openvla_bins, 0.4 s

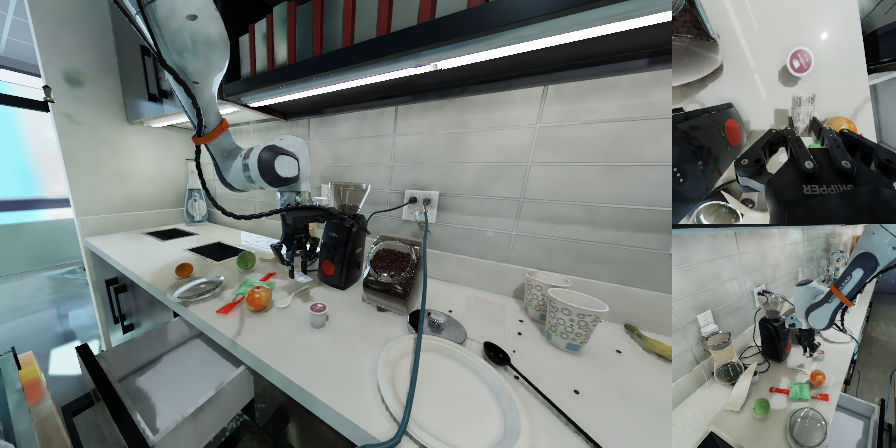R -104 132 580, 3 99 14, -78 11 -62, 35. Camera 355, 4 -98 -21

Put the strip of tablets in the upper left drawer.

89 127 114 124 163 130 71
